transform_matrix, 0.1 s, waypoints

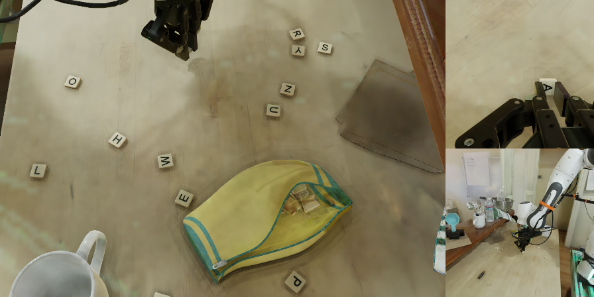R 436 31 37, -1 -1 -100, 56 83 -1, 17. Camera 503 -414 564, -2 47 -88, 100 1 -2
matrix: -0.828 0.560 -0.009 0.436 0.560 0.828 -0.011 0.031 0.001 -0.014 -1.000 0.037; gripper: 0.017

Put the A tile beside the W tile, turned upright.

matrix: -0.680 0.733 0.000 0.425 0.733 0.680 -0.004 -0.007 -0.002 -0.003 -1.000 0.041; gripper: 0.000
